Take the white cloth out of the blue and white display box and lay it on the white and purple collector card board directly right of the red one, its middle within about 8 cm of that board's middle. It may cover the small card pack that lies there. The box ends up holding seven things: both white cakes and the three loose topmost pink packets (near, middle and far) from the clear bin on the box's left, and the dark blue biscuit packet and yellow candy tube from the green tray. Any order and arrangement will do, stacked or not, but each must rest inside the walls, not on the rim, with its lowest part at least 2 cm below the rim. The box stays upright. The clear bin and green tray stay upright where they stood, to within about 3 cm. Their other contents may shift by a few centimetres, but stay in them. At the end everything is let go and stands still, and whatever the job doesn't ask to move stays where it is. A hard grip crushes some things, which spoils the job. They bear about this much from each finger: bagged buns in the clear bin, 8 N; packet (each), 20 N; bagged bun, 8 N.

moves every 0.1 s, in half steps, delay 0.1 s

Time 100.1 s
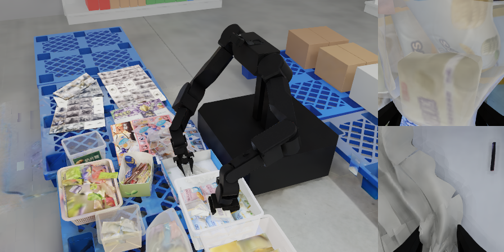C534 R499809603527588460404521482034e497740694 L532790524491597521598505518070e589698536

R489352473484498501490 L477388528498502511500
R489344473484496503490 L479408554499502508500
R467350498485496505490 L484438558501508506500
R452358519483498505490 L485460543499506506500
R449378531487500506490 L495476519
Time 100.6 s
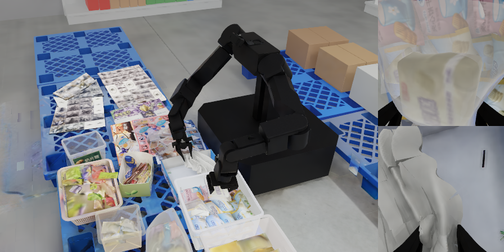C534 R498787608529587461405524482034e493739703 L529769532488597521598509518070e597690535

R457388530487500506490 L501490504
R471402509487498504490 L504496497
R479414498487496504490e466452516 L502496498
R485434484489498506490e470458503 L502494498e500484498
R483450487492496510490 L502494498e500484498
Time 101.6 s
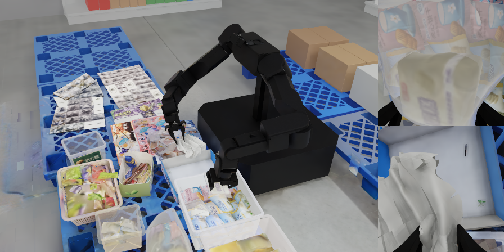C534 R490772617528587459404522483033e486733715 L529768534488597520598509517070e598688535

R496476489
R503488493
R499494496
R499494496
R501496496
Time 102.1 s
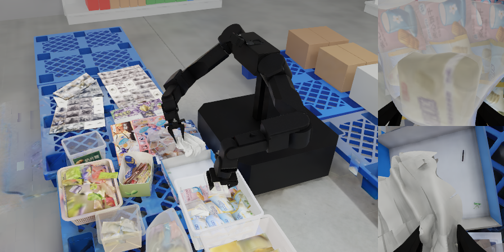C534 R489769616527586457404520482033e485731715 L529767534487597520598509517070e598688535

R501496496
R502498498
hold
hold
hold
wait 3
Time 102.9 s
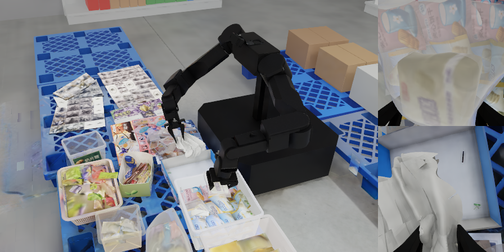C534 R489769616527586457404521481033e485731714 L529767534487597520598509517070e598688535

hold
hold
hold
hold
hold
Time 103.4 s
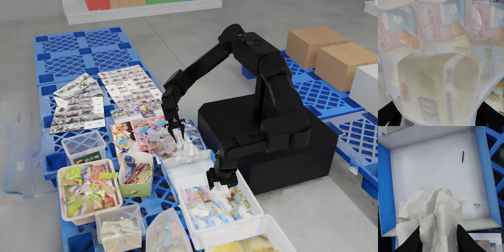C534 R489769616527586457404521481033e485731714 L529767534487597520598509517070e598688535

hold
hold
hold
hold
hold
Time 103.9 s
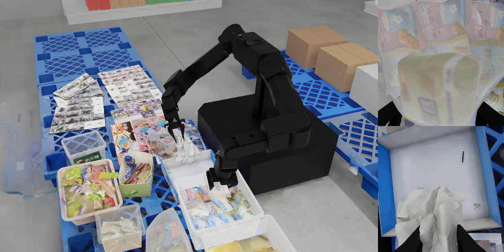C534 R489769616527586457404521481033e485731715 L529767534487597520598509517070e598688535

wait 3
R490500524500508500490 L490500526500498498500
R478502549500516500490 L482500550498496498500
R462508594502526500490 L468502583496498499500
R451524626506536499490e511506630 L463512614497498494500
R453524638504538499490e521500641 L457514627497502494500
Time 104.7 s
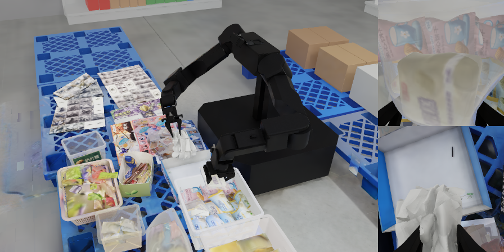C534 R484767625520585452402520495033e486732726 L525765544488598516597508524070e596690535

R457514636502536500490 L460510629495500493500
R462510631500536498490 L466514630494500491500
R460514633502538498490 L457502636495502497500
R457514636504540499490 L461514637497502494500
R455514636504538499490 L463524636497502494500
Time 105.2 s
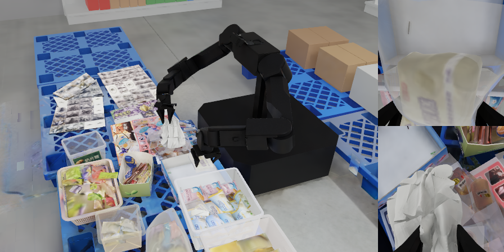C534 R470768657502585448407520530033e494730757 L515768574492599509595504532070e582697537

R457514636502538498490 L466552628497500494500
R455514638504540497490 L472574617497500494500
R456516640506540499490 L482600596494498491500
R455514636504540499490 L491618585496496489500
R455514638504540497490e557474567 L493620554498496490500
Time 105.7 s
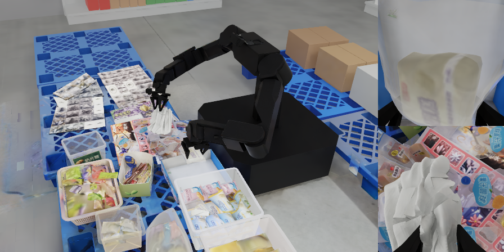C534 R457769688484585450423521560033e505723779 L506782601494600504594504534070e562711546

R452518642506540497490e555476559 L496616533499496492500
R450526641504546497490 L502596510497496492500
R445534648506548497490 L505578505499498494500
R450554641507530495490 L504556501
R449572637507518495490 L507548503
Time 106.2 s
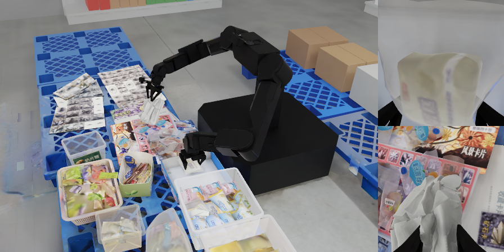C534 R445771717468584456446522581033e516717791 L504802606497600503593502537070e555723555

R451590626507514495490 L507532505
R458600621509512494490 L507520507
R467592601509510492490 L505512507
R475580579507508493490 L505512507
R475556555504506497490 L505512507
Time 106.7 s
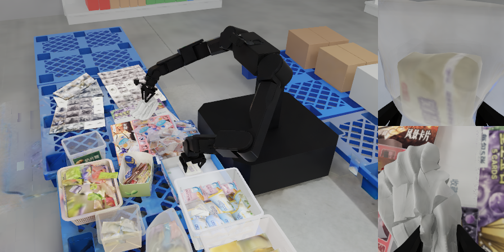C534 R435787740467585459450521584033e516718791 L504806606498600502593501537070e555724556

R481544552506506497490e491518483 L503508508
R491532540506506497490 L503504504
R498518523502506498490
R502510514
R504510513
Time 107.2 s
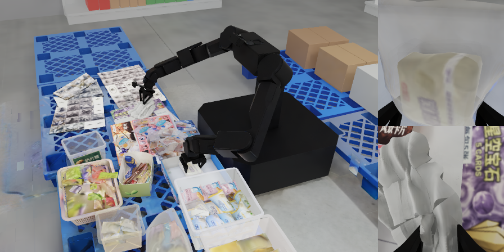C534 R431793746466585460452521585033e514720788 L504807607498600503593501537070e555725556

R504510513
R504510513
R504510511
R501506508
R503504506
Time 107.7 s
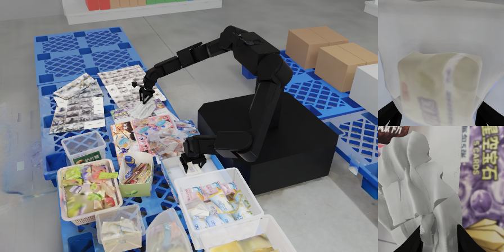C534 R431794747466585461452520586033e514720788 L505807607498600503593500537070e555725556

R502504502
hold
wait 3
R502502502500500500516 L500500500500500500511
R502502502500500500516 L500500500500500500511
R500500500500500500514 L500500500500500500506
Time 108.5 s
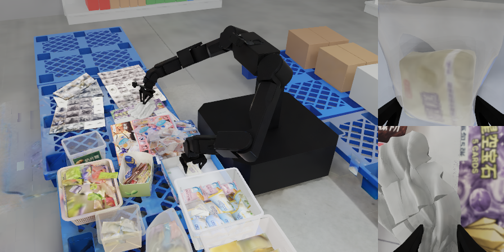C534 R431794747466586461452520586039e514721788 L505807607498600503593500537076e555725556

hold
hold
hold
hold
R500480512 L500474500
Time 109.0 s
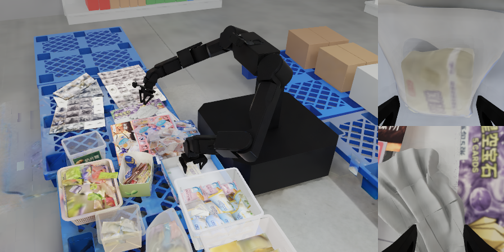C534 R431794747466586461452520586047e515720789 L505807607498600503593500537079e555725556

R502462524 L500448500
R505438530 L491410506
R509422529 L479380498
R513400514 L424390493498510523460
R519386505 L392420497496522533460
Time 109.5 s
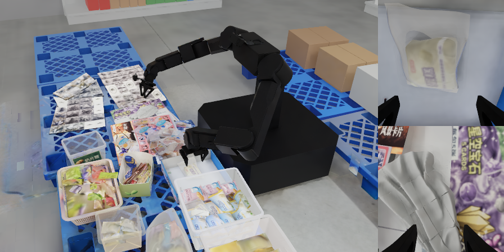C534 R433783753466586462454521586047e517714794 L504793607500600502594499535072e554720554

R518388501500494502500 L378454499495524531460
R518400501500494502500 L366470499496524533481
R515430495 L364476491493520532500
R515454495 L366476487493520530500
R511478494 L364476491495520529500
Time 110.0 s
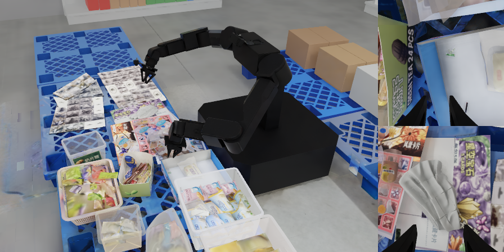C534 R435762755466586461453520586047e522701800 L474785608471596501595529510023e542713559

R507490495 L366476491493520530500
R506494497 L376482489493520528500
R506494497 L388490487494518525500
R506494497e506504501 L416512482495508515500
R504494497e504504501 L439530478495500505500
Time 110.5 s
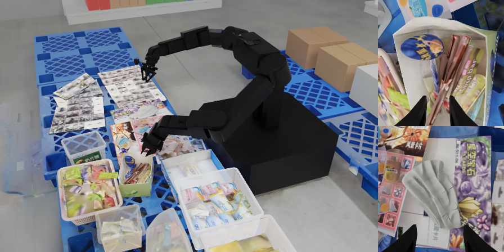C534 R436760755467586461453520586047e522700801 L445782608449586507585552490023e529708569

R501498494 L457536477
R501500496 L470532479
R501500496 L485516482
L494504487
L495496495
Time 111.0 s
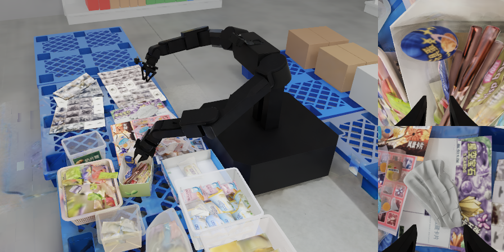C534 R437759755467586461452521585047e523700801 L436789605447584506584553488023e522709578

L495494497
L495494497
L496494499
L498496498
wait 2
L492520503502500498500
L485540505501502496500
L480548503499500494500
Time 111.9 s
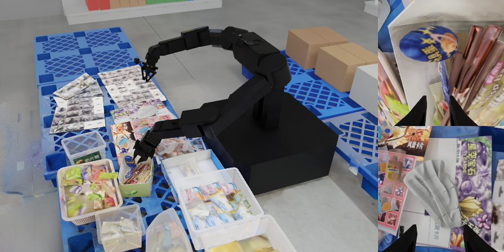C534 R437759755467586461452521585047e523700801 L434790605447585507584553488023e521709581

L486548498499498492500
L490546490497496494500
L491542485495494497500
L492536487
L490532492
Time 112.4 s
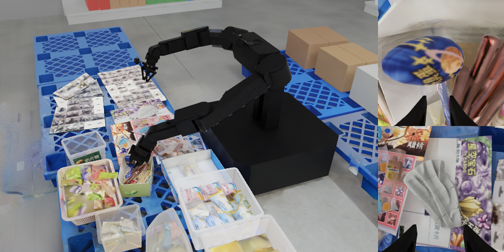C534 R437759755467586461452521585047e523700801 L429799607449586507585551487023e514712595

L497522492
L505516491
L506508491
L506506489
L505506495502500500483
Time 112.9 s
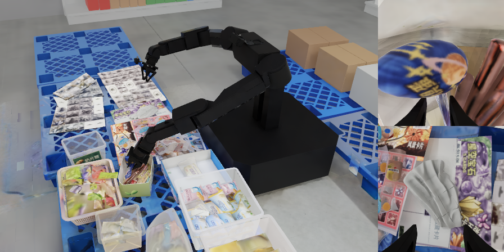C534 R437759755467586461452521585047e523700801 L428802607450586506585551488023e512713603

L505506495502500500483
L505506493500500498494
L505506493
L503504495
L504504497
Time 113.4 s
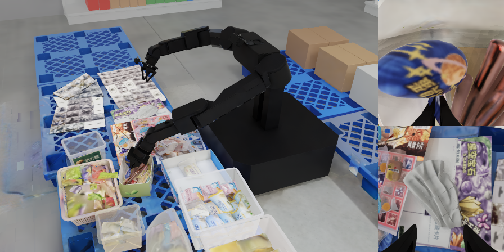C534 R437759755467586461452521585047e523700801 L428802607450586507585551488004e512713603

L502504500
L502504500
L502504498
L504504497
L504502497e503502493
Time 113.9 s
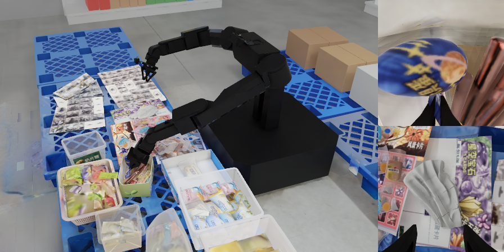C534 R437759755467586461452521585047e523700801 L428802606450586507585551488004e512713603

L502502502
L503504504
L502504502
L502504502
L503502504
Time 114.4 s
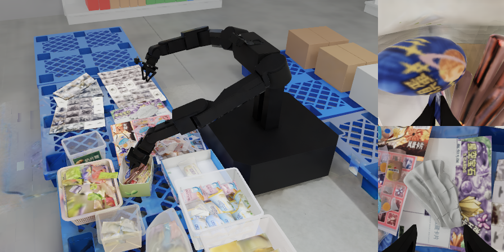C534 R437759755467586461452521585047e523700801 L428802606450586507585551487004e512713603

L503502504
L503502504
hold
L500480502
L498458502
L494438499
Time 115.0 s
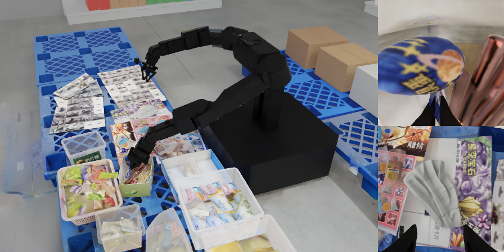C534 R437759755467586461452521585047e523700801 L429802606451587505586549487004e513712601

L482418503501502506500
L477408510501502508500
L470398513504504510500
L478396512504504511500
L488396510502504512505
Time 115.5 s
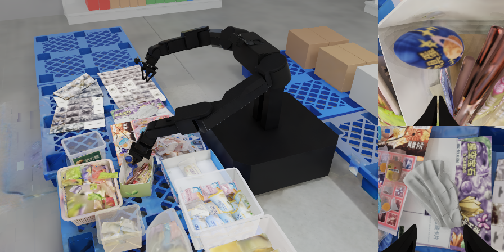C534 R437759755467586461452521585047e523700801 L432792605454589504588546489001e516708588

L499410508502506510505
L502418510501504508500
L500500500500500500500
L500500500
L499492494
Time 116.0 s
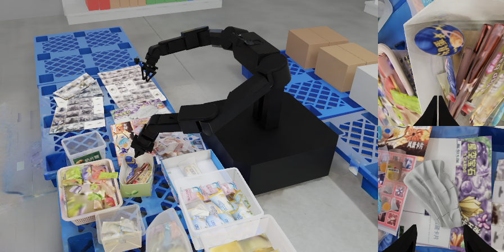C534 R437759755467586461452521585047e523700801 L436783603454589504588546489001e520705579

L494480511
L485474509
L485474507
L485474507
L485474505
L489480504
